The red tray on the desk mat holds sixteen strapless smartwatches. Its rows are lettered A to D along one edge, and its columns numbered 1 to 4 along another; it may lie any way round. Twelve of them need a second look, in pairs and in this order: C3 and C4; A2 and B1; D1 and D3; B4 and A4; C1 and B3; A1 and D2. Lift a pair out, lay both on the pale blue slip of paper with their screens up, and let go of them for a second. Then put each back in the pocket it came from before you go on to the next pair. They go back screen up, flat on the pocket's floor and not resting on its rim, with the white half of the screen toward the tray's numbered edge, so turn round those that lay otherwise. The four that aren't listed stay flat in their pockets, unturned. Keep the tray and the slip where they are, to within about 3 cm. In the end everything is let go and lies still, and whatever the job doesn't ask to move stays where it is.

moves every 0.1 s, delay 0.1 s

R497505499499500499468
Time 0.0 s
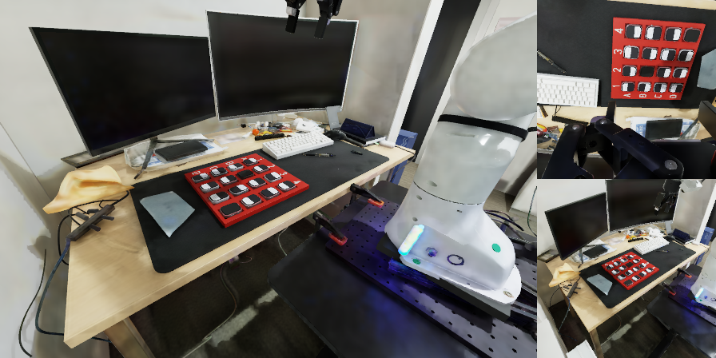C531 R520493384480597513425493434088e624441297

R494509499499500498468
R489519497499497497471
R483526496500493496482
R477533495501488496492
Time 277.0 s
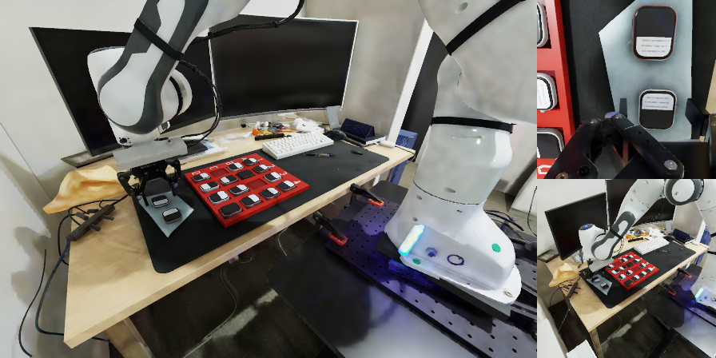C531 R428587363502600500421502439066e524455348

R493509503
R493508503
R493508503
R494506502
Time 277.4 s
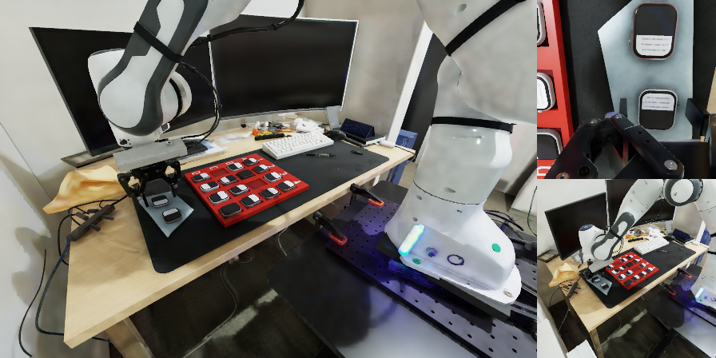C531 R428588364502600500421502439066e523456349

R496503501
R497501500
hold
R500498498
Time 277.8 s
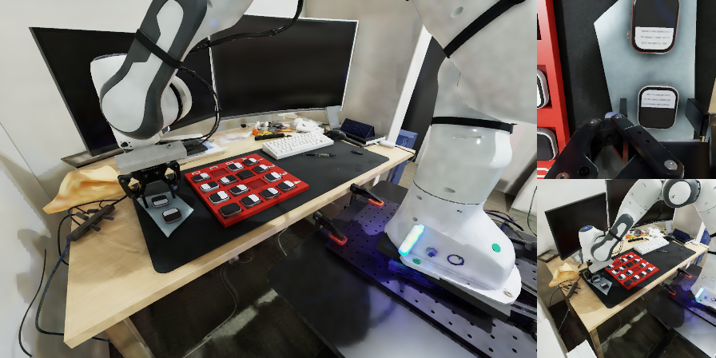C531 R426590365501600500421501439066e522457349

R501498498
R501499499
R502499500
R502499500
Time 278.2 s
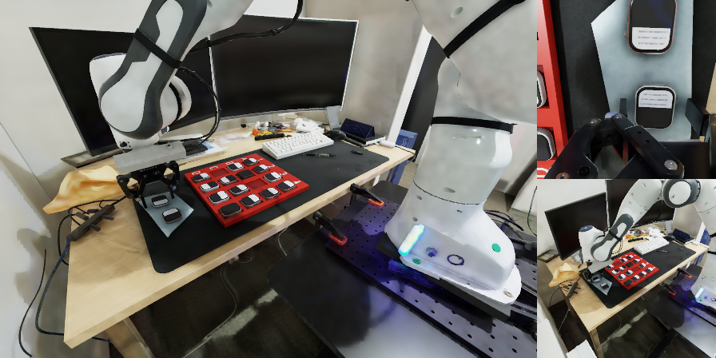C531 R426590364501600500421500438066e522457349

R502499500
R502499500
R502499500
R502499500
R502499500
R502499500
R502499500
R502499500
R502499500
R502499500
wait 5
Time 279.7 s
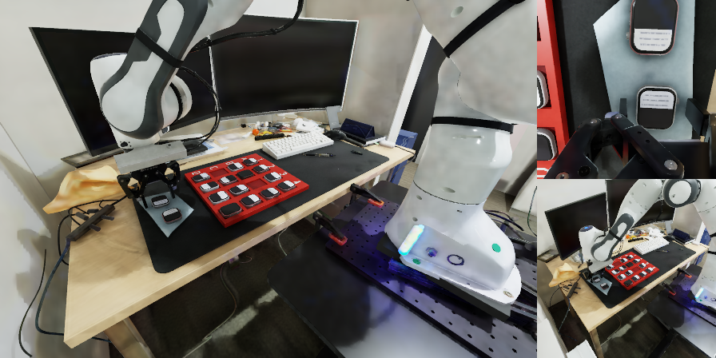C531 R426590364501600500421501438066e522457349

hold
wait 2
R499500500500500500461
R499500500500500500461
R499500500500500500465
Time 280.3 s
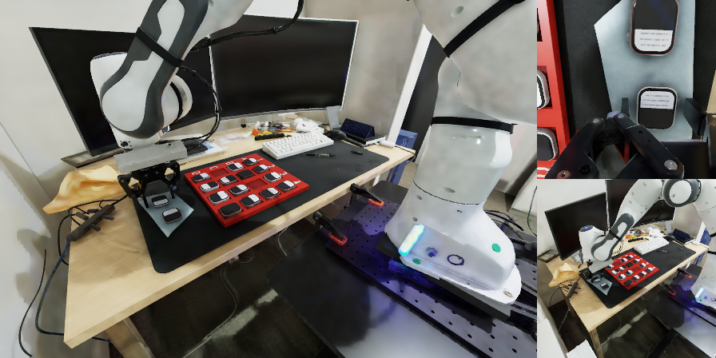C531 R427589364501600500421501438057e523457349

R499500500500500500475
R499500500500500500486
R499500500500500500487
R499500500500500500487
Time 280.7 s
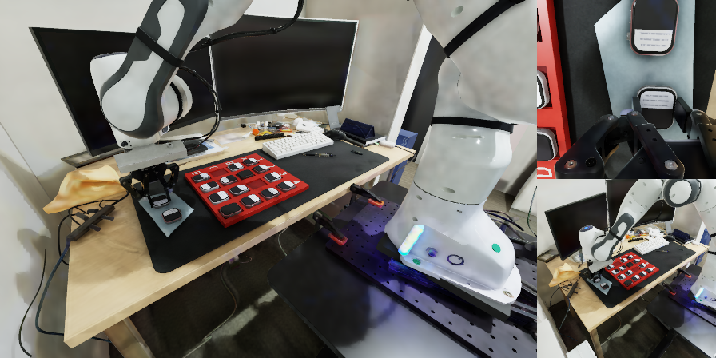C531 R427589364501600500421501438041e523457349

R499500500500500500487
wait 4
R499495500
R499489500
R503480504500496500490
R507473509500491500490
R516472517500483499490
R526475524500477498490
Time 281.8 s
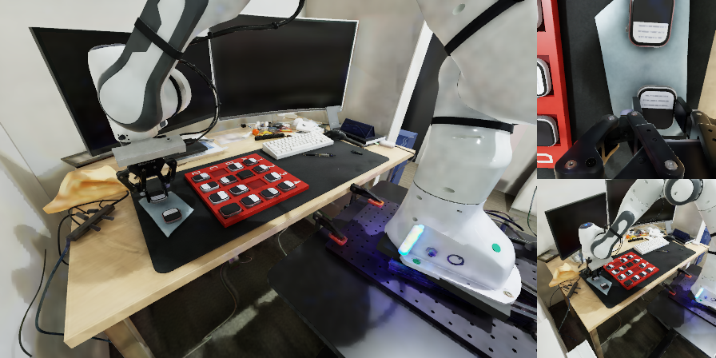C531 R425585366499600501424499435041e524455350

R533480529500474497490
R536485530499472497490
R537489530499471497490
R537491529499471497490
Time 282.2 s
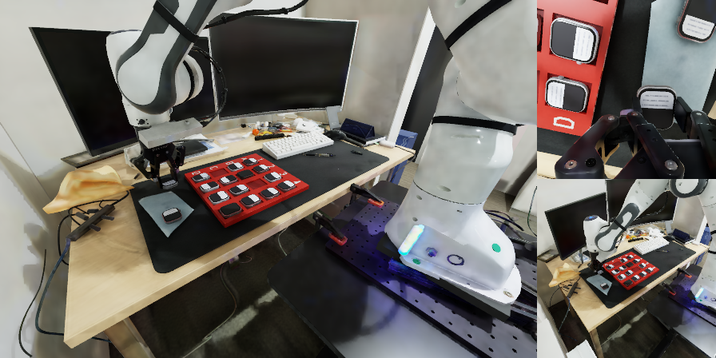C531 R431579375499600501441500419041e530450354

R536493529500471498490
R534494529500471499490
R533496529499471499490
R531497529499471500490
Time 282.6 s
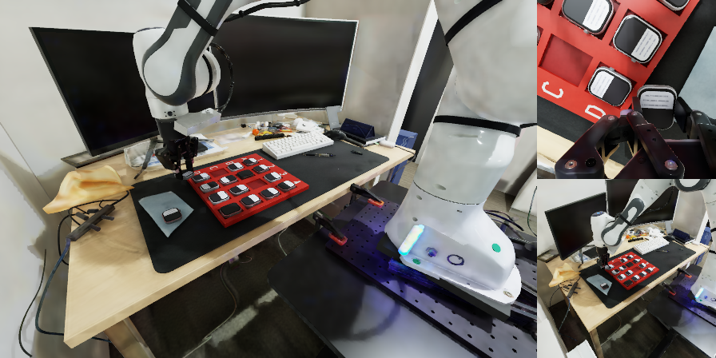C531 R441578384501600501465501406041e535446358

R530499529499471500490
R529501530500471501490
R529503529500471501490
R527504528500471501490
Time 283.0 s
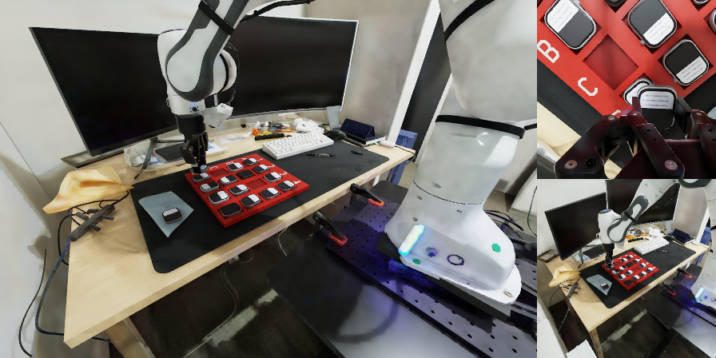C531 R449578394501600500491500400041e540445362

R520503519500478501490
R517503516500479501490
R515504513500479501490
R512503510500481500490
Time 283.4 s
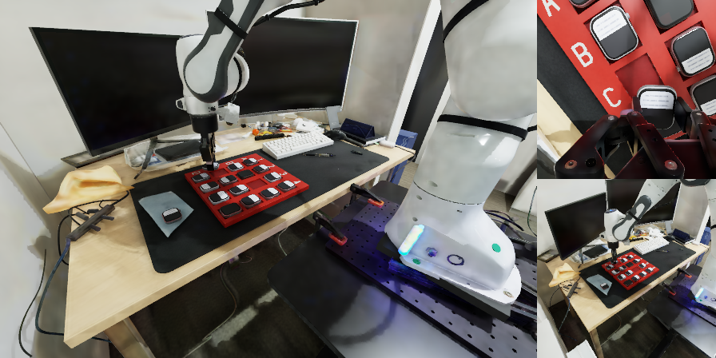C531 R455580401501600501513500401041e543444365

R511505510499480500490
R509506509499479501490
R506506507499481501490
R504509505500480501490
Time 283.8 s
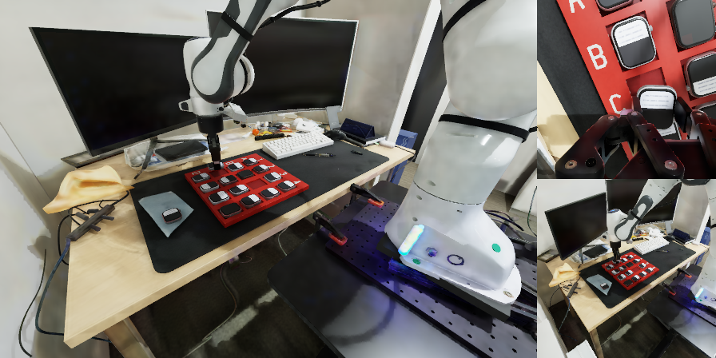C531 R459581404501600500531500405041e545444367

R502511503500478501490
R500511501499481501490
R499511500499483501490
R498511501499483501490
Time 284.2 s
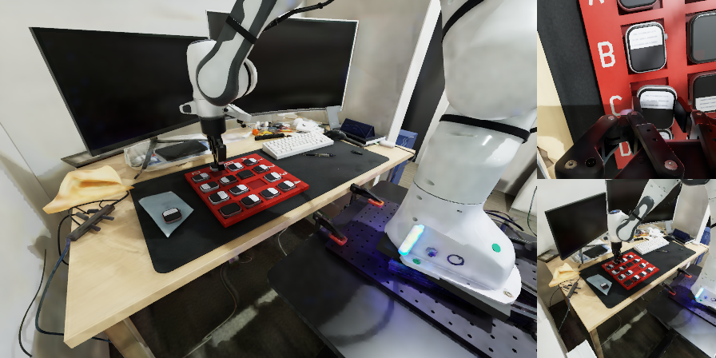C531 R460582405501600501548500412041e545444369

R498510501499486501490
R497510501499488501490
R497509501499492501490
R497508501499495501490
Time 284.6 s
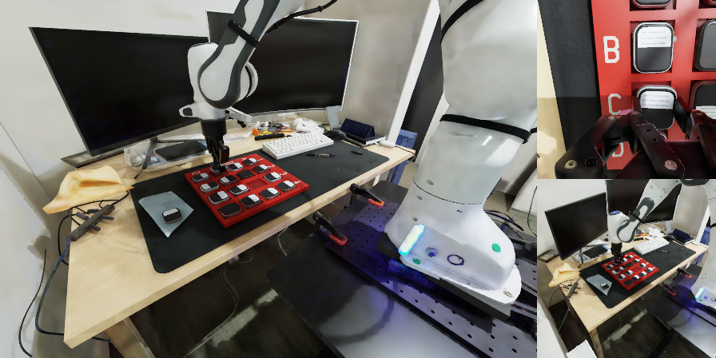C531 R460584404501600501558500419041e545445370

R497507501499497501490
R497506501499497501490
R496506501499498502490
R496505502499498502490
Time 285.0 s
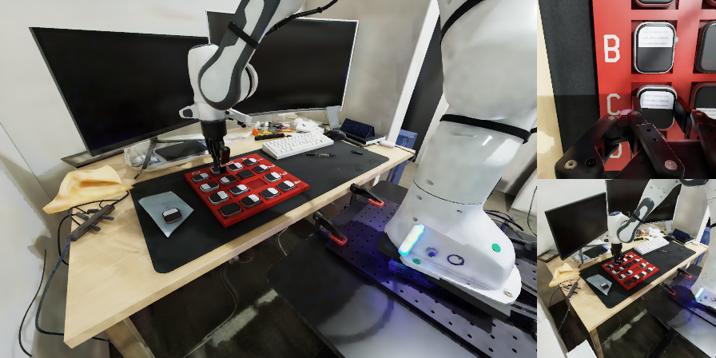C531 R460585404501600501560500420041e545445370

R497505501
R498504501
R499502500
hold
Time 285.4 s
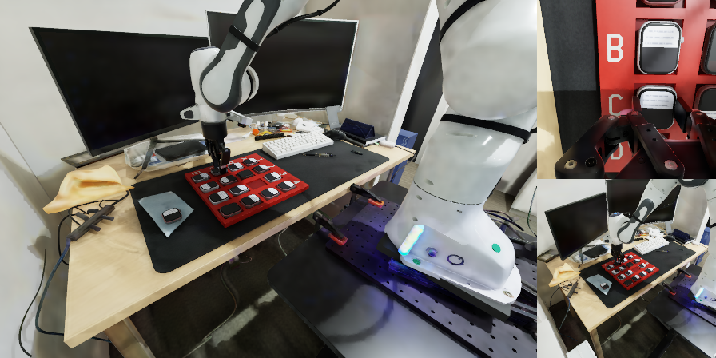C531 R460586405500600501561501421041e545446371

R498499500
R498498500
hold
hold
hold
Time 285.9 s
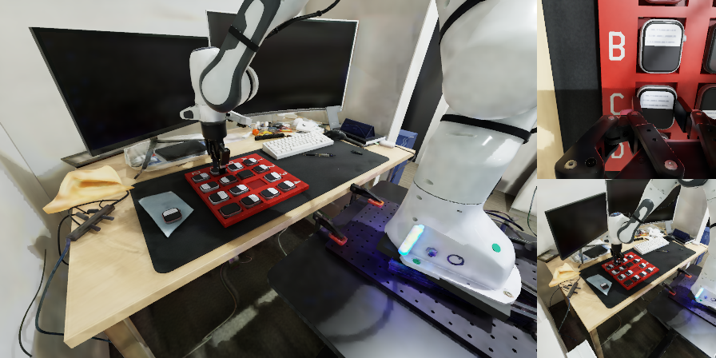C531 R459586405500600501561501421041e545446371

hold
hold
R501501499
R501502499
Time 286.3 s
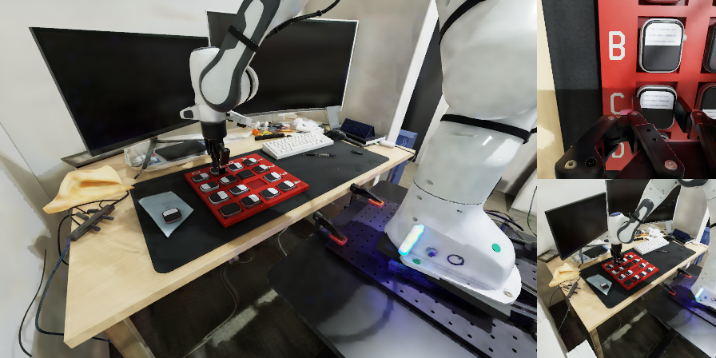C531 R459586405499600500561501421041e545446371

R500502499
R500503499
R500503499
R499503500
R499503500
R498503501
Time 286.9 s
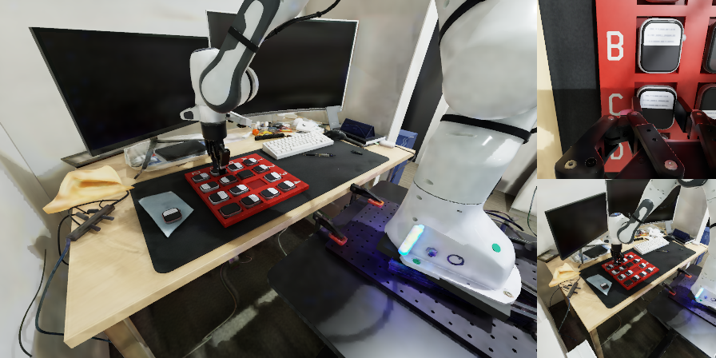C531 R459587404500600500561500421041e544447371

R498503501
R499502501
R499502500
R500502500
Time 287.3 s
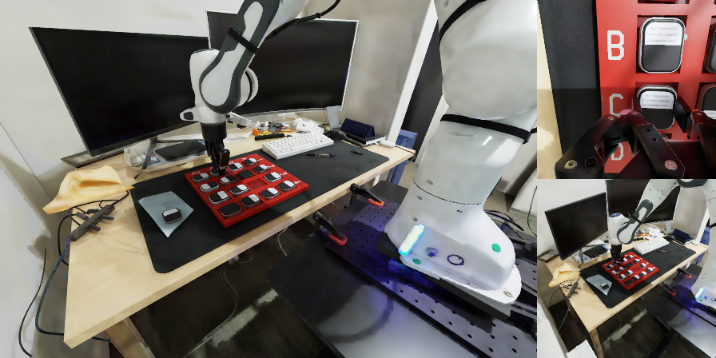C531 R459587404500600500561500421041e544447372

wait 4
R500501501500500500515
R500501501500500500515
R499501501500500500515
R499500501501500500507
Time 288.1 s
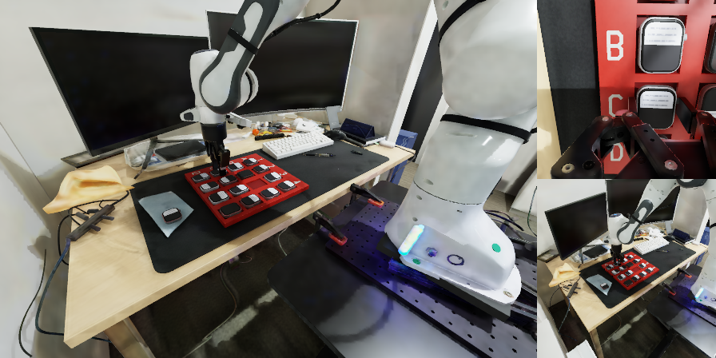C531 R459587404500600500561500421052e544447372

R500500500
hold
hold
hold
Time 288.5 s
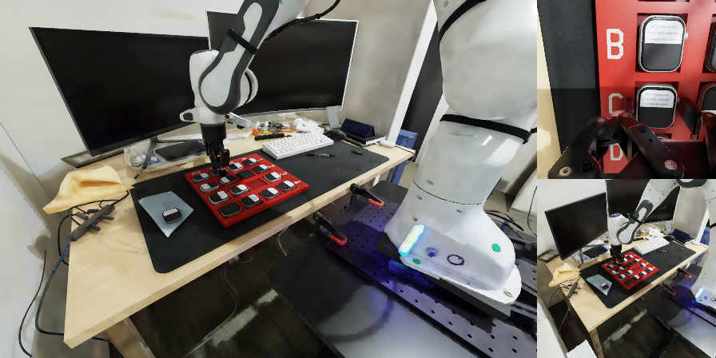C531 R459587404500600500561500421056e544447372

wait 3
R501494500
R501489500
R499481492500505500500
R497475484500510499500
